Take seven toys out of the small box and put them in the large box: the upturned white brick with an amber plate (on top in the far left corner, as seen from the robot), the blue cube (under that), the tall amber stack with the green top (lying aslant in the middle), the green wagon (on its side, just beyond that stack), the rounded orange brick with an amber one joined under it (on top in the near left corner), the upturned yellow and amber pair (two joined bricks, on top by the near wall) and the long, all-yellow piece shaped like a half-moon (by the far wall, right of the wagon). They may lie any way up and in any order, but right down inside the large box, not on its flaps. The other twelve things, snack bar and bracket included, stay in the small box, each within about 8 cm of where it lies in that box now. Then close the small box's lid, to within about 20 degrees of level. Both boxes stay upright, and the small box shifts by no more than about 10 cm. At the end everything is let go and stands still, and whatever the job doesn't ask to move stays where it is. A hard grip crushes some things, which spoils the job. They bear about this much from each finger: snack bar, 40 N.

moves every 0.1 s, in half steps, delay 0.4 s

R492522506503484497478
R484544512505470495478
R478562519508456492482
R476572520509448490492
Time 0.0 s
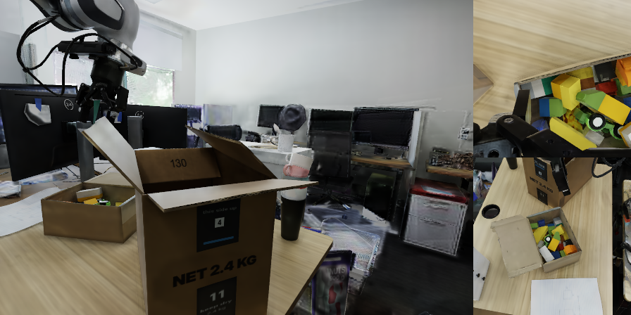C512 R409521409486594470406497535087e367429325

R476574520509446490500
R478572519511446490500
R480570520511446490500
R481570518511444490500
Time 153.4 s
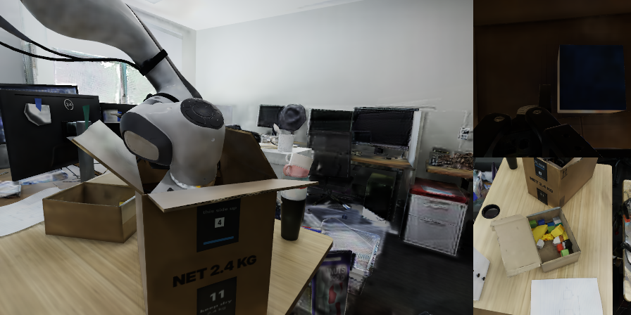C512 R472580390482586548594501534061e401443334

hold
R513462489496498491500
R527424478493494481500
R521408466488482476500
R507406458486472474500
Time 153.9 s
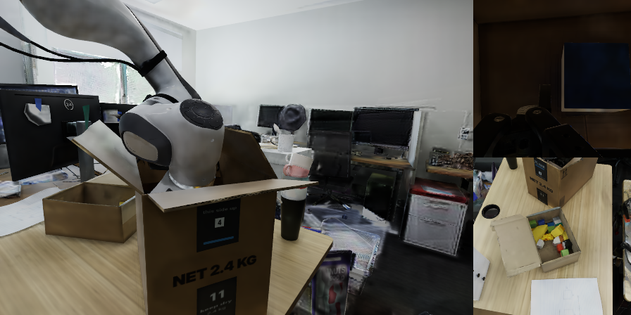C512 R471581390481586548594501534061e401442334

R495418457486464474500
R489430458486458474500
R490432458486456476500
R492430459486452476500
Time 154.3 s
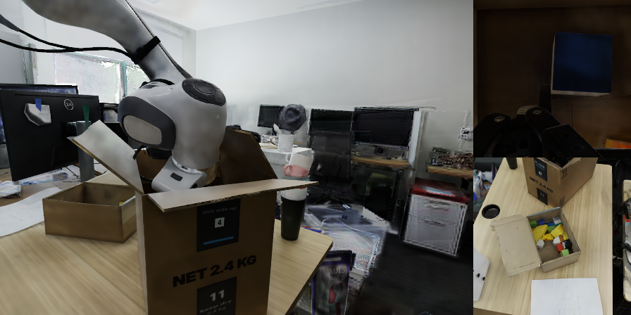C512 R474572386485589543591496540061e397439332

R495422457487450478500
R491416456487448480500
R488406453484448483500
R486398453484448483500
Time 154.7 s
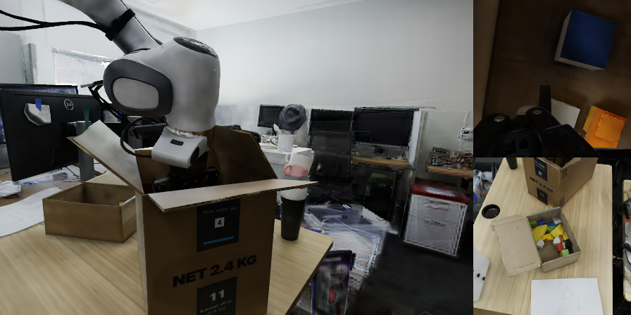C512 R474561380489594532581490558061e388434326

R485386455483446485500
R486376459483446485500
R479380478482446489500
R473386499482444489500
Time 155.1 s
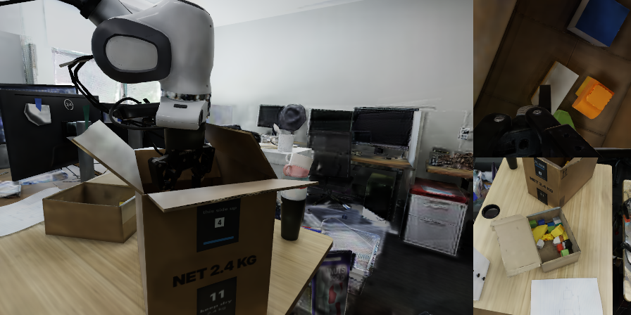C512 R474549373494598521564488576061e380430320

R466410528483442493500
R460432547483442493500
R457454559483442495500
R456466565483442495500
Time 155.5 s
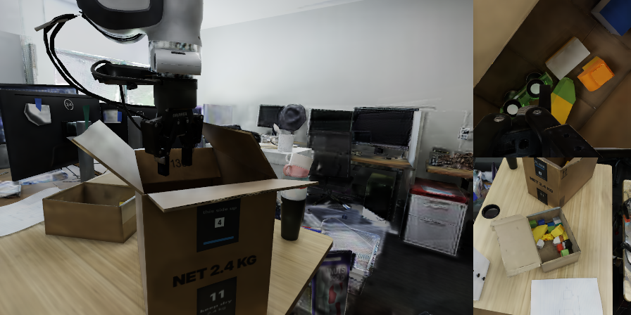C512 R472533367498600510543492590061e371428313

R455476567482442497500
R455480569482440497500
R454484571480440497500
R454488571480440497500
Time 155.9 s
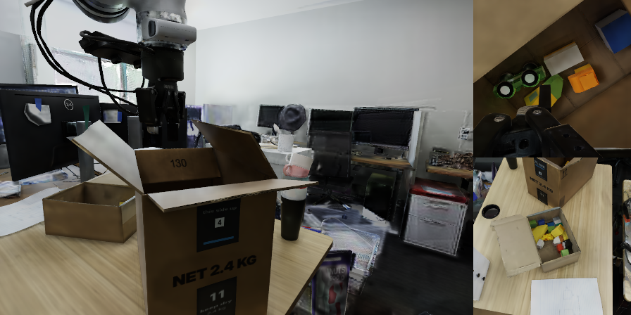C512 R465522372501600501518499598061e365427310

R454492572480442497500
R454496572480442499500
R454502572480442499500
R453508574480442499500
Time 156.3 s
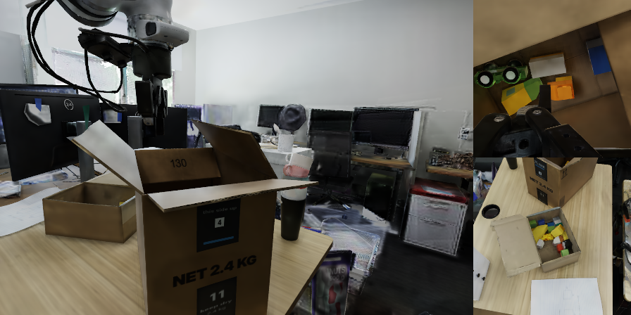C512 R457520381505600493492508599061e364427311

R453514574480440499500
R453520574479440501500
R450524571479442501500
R448528571477442500500
